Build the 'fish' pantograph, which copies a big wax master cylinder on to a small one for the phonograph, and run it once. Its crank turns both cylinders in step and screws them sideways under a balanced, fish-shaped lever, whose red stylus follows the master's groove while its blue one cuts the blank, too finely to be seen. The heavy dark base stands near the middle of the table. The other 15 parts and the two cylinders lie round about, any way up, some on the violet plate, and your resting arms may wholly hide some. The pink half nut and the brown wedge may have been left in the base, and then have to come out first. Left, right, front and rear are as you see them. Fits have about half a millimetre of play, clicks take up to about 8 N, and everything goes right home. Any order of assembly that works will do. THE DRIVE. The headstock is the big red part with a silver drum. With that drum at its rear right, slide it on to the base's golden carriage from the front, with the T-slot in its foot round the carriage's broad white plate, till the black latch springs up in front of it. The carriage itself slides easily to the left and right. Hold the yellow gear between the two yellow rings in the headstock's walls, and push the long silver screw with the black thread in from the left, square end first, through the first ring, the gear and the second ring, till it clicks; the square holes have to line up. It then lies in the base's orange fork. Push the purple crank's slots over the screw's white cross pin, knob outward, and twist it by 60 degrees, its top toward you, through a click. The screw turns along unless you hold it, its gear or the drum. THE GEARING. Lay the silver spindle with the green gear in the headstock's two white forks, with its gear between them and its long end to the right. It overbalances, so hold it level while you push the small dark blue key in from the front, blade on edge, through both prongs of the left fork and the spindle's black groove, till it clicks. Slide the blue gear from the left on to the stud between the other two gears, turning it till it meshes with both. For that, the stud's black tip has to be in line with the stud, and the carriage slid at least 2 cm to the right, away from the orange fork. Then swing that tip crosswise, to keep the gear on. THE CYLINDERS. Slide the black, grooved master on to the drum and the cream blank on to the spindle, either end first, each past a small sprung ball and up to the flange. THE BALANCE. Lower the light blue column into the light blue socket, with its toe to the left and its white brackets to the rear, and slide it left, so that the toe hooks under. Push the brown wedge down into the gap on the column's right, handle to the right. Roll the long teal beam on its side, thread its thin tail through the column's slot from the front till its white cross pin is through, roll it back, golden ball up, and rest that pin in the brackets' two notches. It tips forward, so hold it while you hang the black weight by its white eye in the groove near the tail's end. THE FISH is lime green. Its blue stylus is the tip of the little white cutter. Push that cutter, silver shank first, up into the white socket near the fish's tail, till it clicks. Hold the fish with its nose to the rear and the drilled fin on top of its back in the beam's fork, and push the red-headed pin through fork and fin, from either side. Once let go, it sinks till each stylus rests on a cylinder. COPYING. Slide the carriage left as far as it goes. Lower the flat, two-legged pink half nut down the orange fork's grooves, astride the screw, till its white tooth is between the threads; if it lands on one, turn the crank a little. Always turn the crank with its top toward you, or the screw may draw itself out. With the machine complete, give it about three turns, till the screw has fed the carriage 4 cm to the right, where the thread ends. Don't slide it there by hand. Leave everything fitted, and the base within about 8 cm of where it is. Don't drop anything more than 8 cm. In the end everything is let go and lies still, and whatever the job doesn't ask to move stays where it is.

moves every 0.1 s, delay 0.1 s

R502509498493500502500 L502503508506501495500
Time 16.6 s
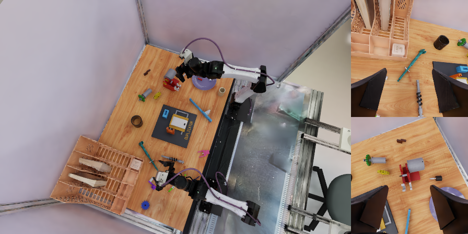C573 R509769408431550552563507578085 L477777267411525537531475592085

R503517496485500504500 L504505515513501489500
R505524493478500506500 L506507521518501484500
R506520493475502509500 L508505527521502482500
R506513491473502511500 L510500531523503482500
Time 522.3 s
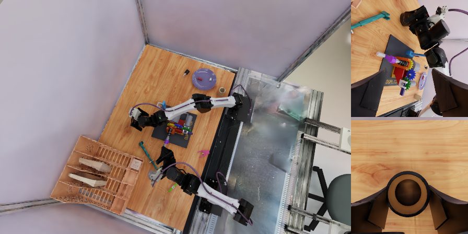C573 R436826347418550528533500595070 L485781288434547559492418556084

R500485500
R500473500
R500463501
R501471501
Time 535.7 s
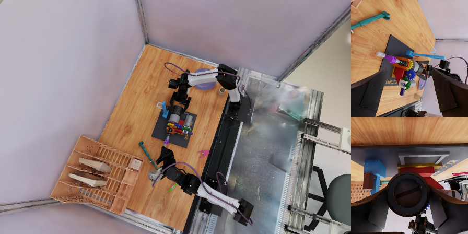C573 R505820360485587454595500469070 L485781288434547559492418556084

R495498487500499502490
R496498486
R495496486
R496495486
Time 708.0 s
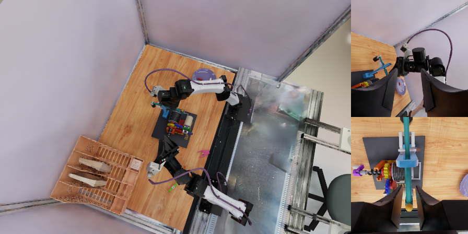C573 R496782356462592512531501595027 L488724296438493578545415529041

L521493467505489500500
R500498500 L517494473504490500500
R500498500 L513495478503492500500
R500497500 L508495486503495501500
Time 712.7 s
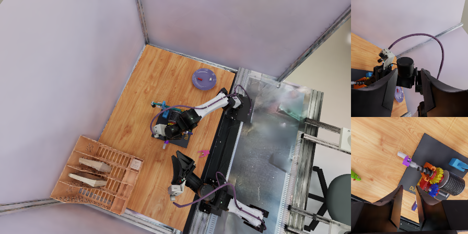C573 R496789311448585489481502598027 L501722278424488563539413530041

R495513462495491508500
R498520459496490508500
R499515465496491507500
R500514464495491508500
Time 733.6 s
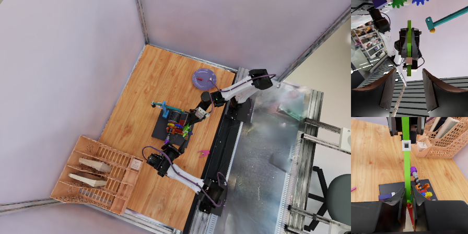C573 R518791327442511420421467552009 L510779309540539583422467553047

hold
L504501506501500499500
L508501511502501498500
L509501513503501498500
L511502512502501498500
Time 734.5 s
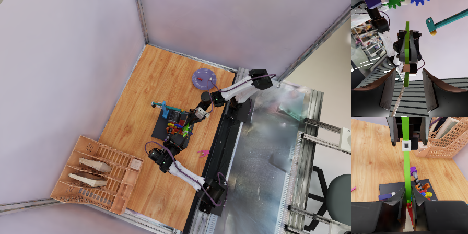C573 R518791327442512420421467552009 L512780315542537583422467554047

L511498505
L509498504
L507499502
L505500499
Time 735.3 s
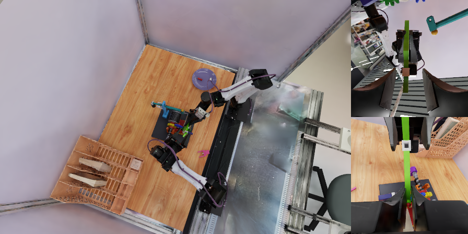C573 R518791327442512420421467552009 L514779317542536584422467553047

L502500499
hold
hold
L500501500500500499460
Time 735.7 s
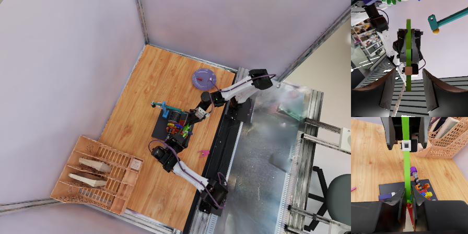C573 R518791327442512420421467552009 L515779317541536584422466553047

L500501500500500499460
L501501500500500499465
L500501500500500499488
L500500500500500499488
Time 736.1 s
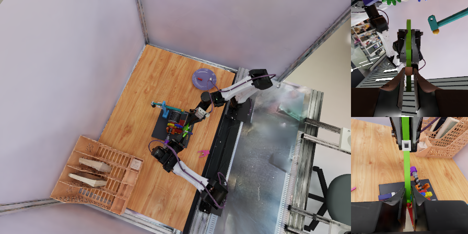C573 R518791327442512420421467552009 L515779317541536584422466553013

L500500500500500500488
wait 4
R500499500500500500514
R500499500500500500511
R500500500500500500510
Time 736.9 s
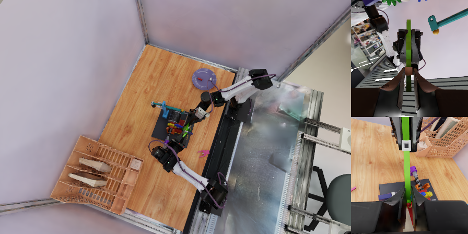C573 R518791327442512420421467552014 L515779317541536584422466553013

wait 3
R504497504
R508494508
R511492511
R514490511
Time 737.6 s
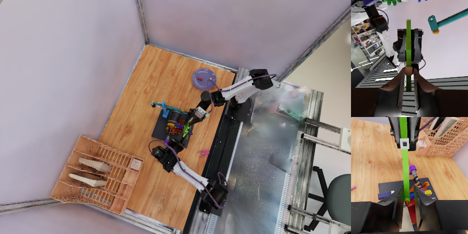C573 R518790329441512420422467553020 L515779317541536584422467552013

R515494508
R513498507
R512500506
R511501505
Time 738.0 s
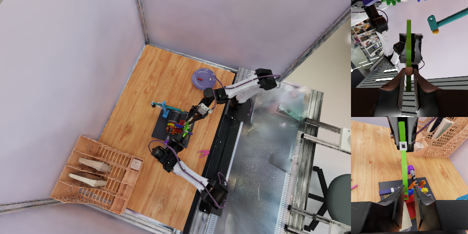C573 R521787332440511421423466554020 L515779317541536584422466552013

R511501505
R511502504501498498500
R510503502500497498500
R508504500500497498500
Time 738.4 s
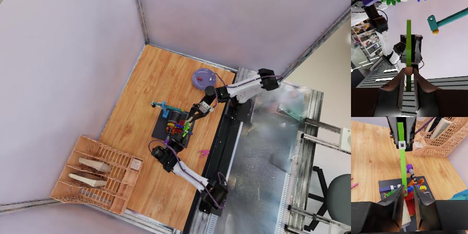C573 R522785334440511421423466554020 L515779317541536584422466552013

R507505499500497498500
R506505498
R506505498
R505504498
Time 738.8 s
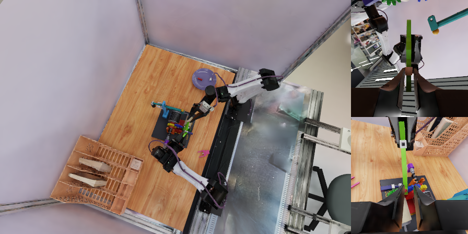C573 R523785334440511420422466553020 L515779317541536584422466552013

R504503499
R503502499
hold
hold
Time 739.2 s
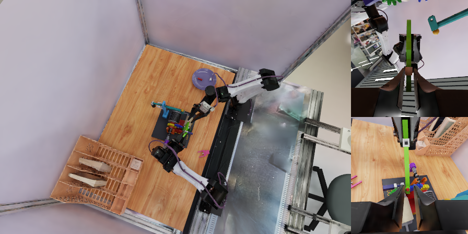C573 R524786334442512419421467552020 L515779317541536584422467552013

hold
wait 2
R503486507502502500507 L497496496500499505490
R507473513504504500507 L494491492499497510490
R509460518505506500506 L491486488499496514490
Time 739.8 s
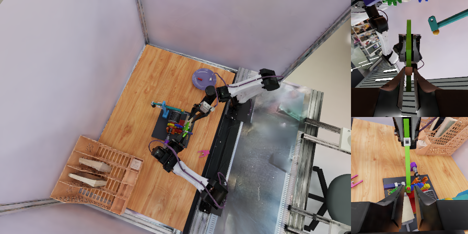C573 R525786335442513420421468552023 L515780317541537584422467553013

R505462514504505502500 L491484489500497514490
R507471520507507499500 L487482489501496517490
R510485528510510494500 L485483489501496519490
R510486530511511493500 L485485489500495519490
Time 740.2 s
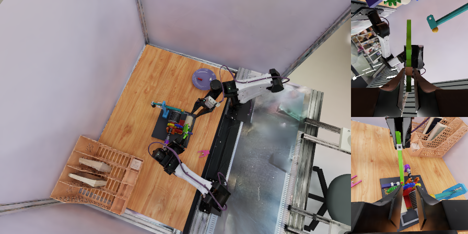C573 R528775339438515423424463554026 L515778314535542584424460552013

R503492535513513495500 L483484487500495523490
R495507538516514494500 L482486487500495525490
R491517534514513493500 L483488489500495522490
R488522536515513493500 L482491490499495522490
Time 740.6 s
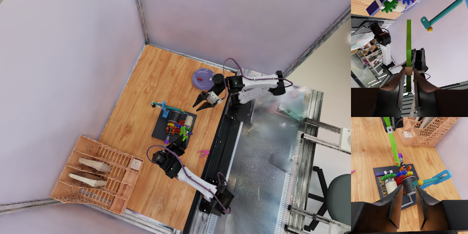C573 R530772349431525432429459557026 L512776310524549584430449550013

R487522536516512494500 L481494491499495522490
R486518536516511495500 L481495491499495522490
R487517538517510495500 L480498491499495523490
R489517540518510495500 L479501491498495524490
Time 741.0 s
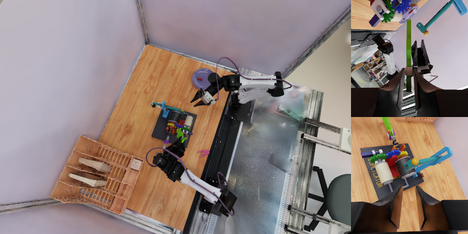C573 R527782359427539444432457559026 L510775307513554583436440549013

R491515538517509496500 L479504492498495523490
R494515539517508495500 L478507491498494523490
R496516541518507494500 L476508491497493524490
R497515539517507493500 L475506491498493523490
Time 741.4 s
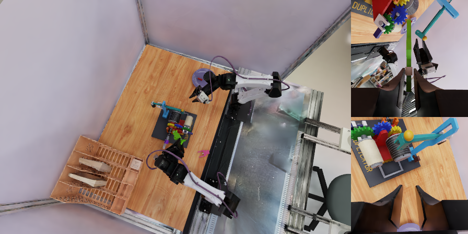C573 R526790369427552457433454558026 L507777305501557582445432549013

R500516540517506492500 L473504491498493525490
R503516540518505491500 L471503490497492525490
R503513538516504492500 L472503491497493524490
R507515539517504490500 L471501489497492525490
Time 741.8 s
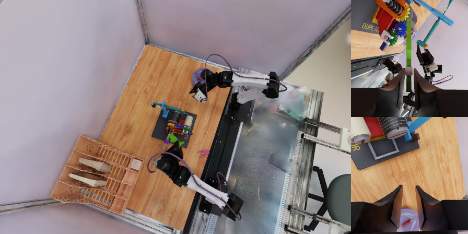C573 R527797381430565469431452555026 L504780302488560579455426549013

R509515539517503488500 L469500488497492526490
R509512536516502489500 L470499488497492524490
R513513537515501487500 L469497488496491525490
R516515538515500486500 L468496487496491525490
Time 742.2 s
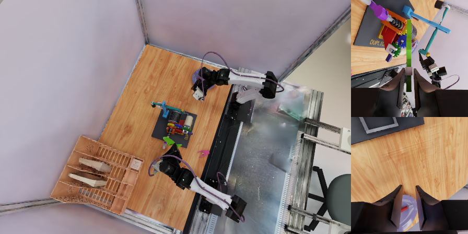C573 R531804391438576480427454551026 L500782299474560576464421550013

R516512534514500486500 L470496487496491524490
R519513533513499484500 L468494485496490524490
R522513533513497483500 L467493484496490525490
R521510530512498485500 L468492485496490523490
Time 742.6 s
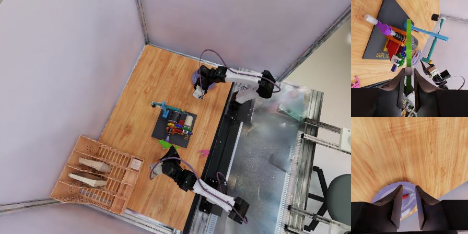C573 R536810400449585489421459546026 L496783295460559571474419552013

R525512530511496483500 L469490485496490523490
R528512530510495481500 L470489485496490523490
R526510526508496482500 L473489487497491520490
R529510526507495481500 L474488487498492519490
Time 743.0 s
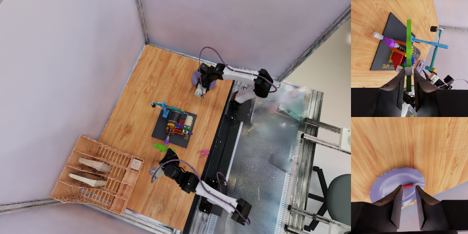C573 R544815408463593495415468541026 L492784291448556565482419555013

R529508522507493481500 L474487488498492518490
R528506521506493482500 L476487489498493516490
R526505518504493483500 L479487492499494514490
R523502515503494485500 L481486494500495512490
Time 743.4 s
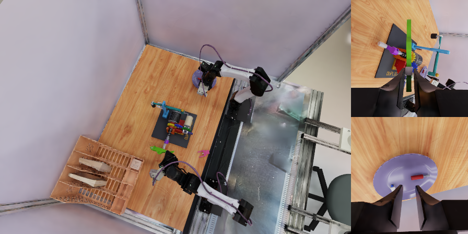C573 R551819414478598499409480536026 L489784289440553561486419557013

R521501513502495487500 L483487496501496510490
R518500510502495488500 L485488496501497509490
R513499507502496490500 L486488497501497509490
R511498506501497491500 L486488497501497509490
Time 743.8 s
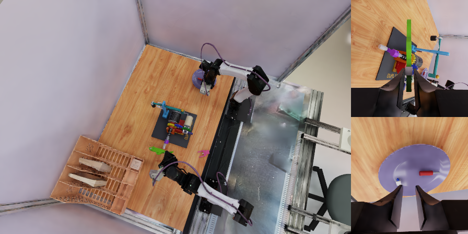C573 R557820417488599499406488532026 L488784288438552559487419557013

R511498506501497492500 L488489498501497508490
R512498507500498492500 L491491499501498506490
R513498506500498491500 L494494500501499504490
R513498506500498491500 L497497500
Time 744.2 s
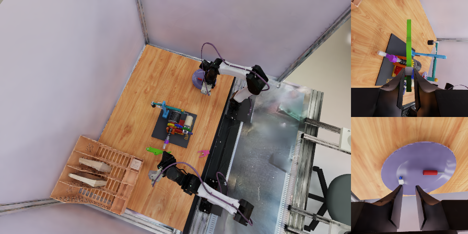C573 R559821419492600499405492530026 L485781287434547558491418557013

R511497505500498492500
R508496504500498494500
R506496503500499495500 L501502500
R504496502500499495500 L501502500
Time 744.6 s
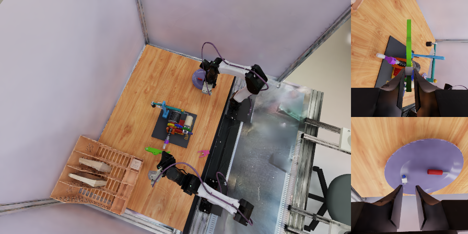C573 R561822419495600499404496529026 L485781287433546558493418556013

R504496502500500495500 L501502500
R504496502500500495500 L501501500
R504496502501500496500
R504498500
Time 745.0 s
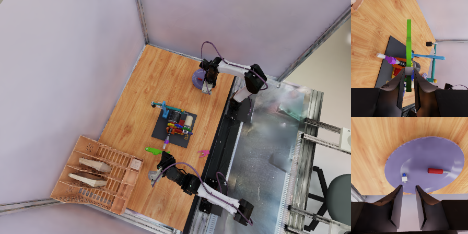C573 R561821420497600499404498528026 L485781287433546558493418556013

R503499499
hold
hold
hold
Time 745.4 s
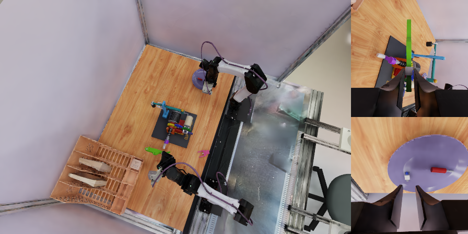C573 R562821420500600499404500528026 L485781287433546558492418556013

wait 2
R502500501502508500500
R506500502503516500500
R508500502505524499500
R509500502506528499500
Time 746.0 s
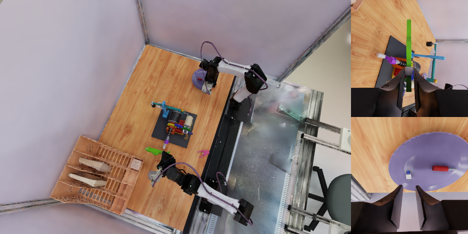C573 R563820420501600500406501535026 L485781287433546558492418556013

R509500502508529499500
R509500502508530500500
R509501501509531501500
R510501501509531501500
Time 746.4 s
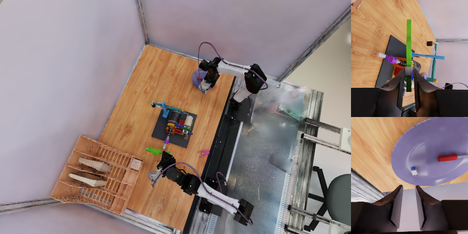C573 R566820421504600506418500557026 L485781287433546558492418556013

R509502500510531502500
R510502499510531502500
R510503498510531503500
R510503497510532503500
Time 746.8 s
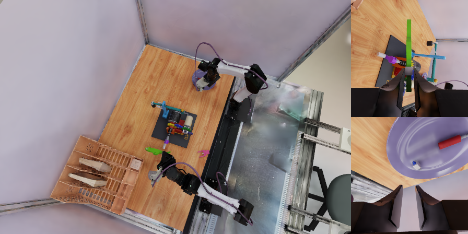C573 R568819421506599512437494577026 L485781287433546558492418556013

R509503497510532504500
R508503497511531504500
R508504497511531505500
R508504497512531505500
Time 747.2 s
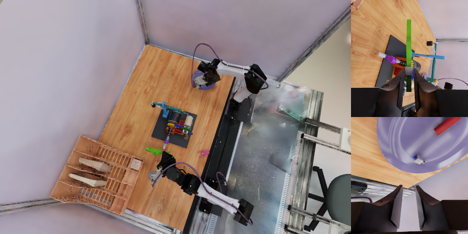C573 R570819420509598518461487591026 L485781287433546558492418556013

R506503497512531506500
R505503498513530507500
R504503498513530508500
R504504498513530508500
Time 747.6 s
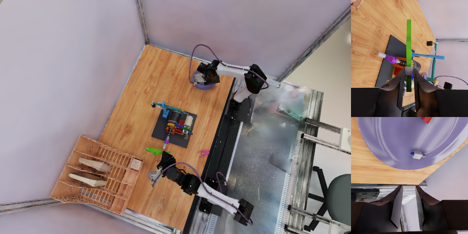C573 R572819419511596524487477597026 L485781287433546558492418556013

R503504498514530509500
R502504498514530509500
R502504499514530510500
R501503500514530510500
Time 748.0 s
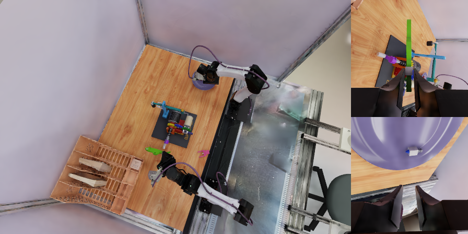C573 R572819417513594531514468594026 L485781287433546558492418556013

R500504500515529511500
R500504500515529511500
R499505501515529512500
R499504502515529512500
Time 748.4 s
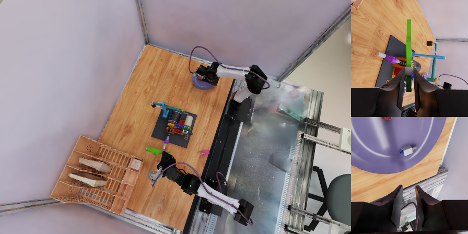C573 R572820416514592537540461583026 L485781287433546558492418556013

R498504503516528513500
R497504503516528513500
R496504503516528514500
R496503504516528514500
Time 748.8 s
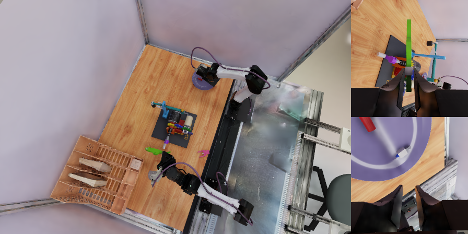C573 R571820416516589543562457566026 L485781287433546558492418556013

R496503505517527515500
R496503506517527515500
R495503507517527516500
R494502508517527516500
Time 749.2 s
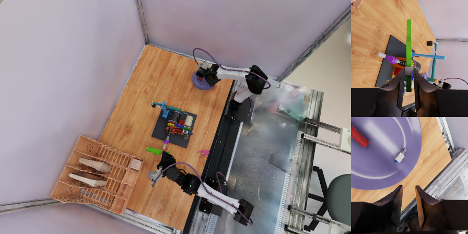C573 R569821416517586549580460543026 L485781287433546558492418556013

R494502508517526517500
R495502508517526517500
R495501509518525517500
R494500510518525518500
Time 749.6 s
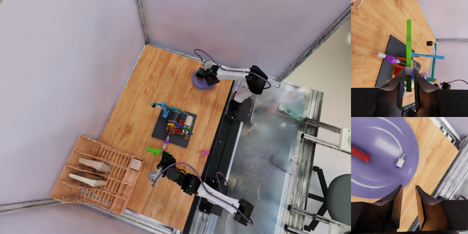C573 R567821417517582555593468519027 L485781287433546558492418556013

R494499511518525518500
R494499512518525518500
R495498511517523517500
R495498511516521517500
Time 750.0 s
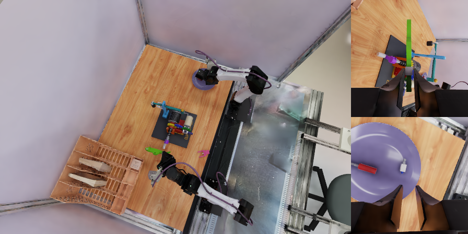C573 R564821419518578560598481495027 L485781287433546558492418556013

R497498510515518514500
R498498510514515513500
R500498508511511509500
R502499507509507506500
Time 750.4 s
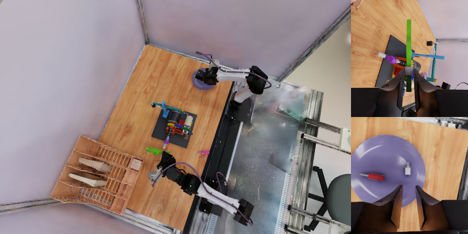C573 R562820420519574564597495478027 L485781287433546558492418556013

R503499506507504503500
R503500505507502502500
R503500505506502501500
R504500505506502501500
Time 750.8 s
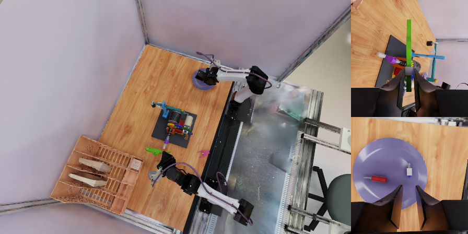C573 R562820421518573566597499474027 L485781287433546558492418556013

R503499504505501501500
R501499503504500500500
R500499502
hold
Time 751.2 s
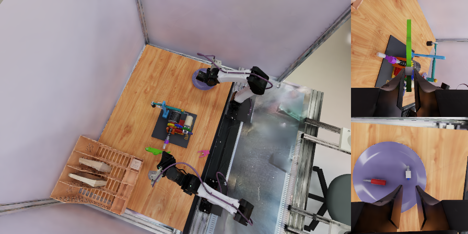C573 R563820421519570569596501473027 L485781287433546558492418556013

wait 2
R501502499
R501502499
R501502499
R501502499
R501502499
R501502499
R501510502498500500500
R501517505497500500500
